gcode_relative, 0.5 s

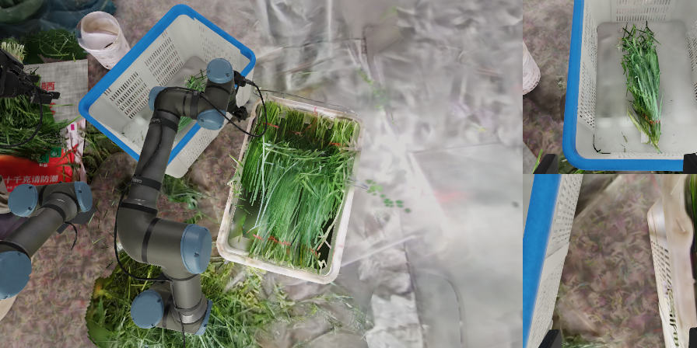R 701 -82 425, 0 0 -100, 26 -96 0, 88. L 371 356 628, 49 2 -87, 0 -100 -2, 87. Camera 398 -472 1537, 17 14 -98, 61 -79 0

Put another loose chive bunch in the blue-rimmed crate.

T1 G91 G1 X-57.9 Y-186.6 Z-2.3 A0.2 B-0.1 C4.3 S87.5
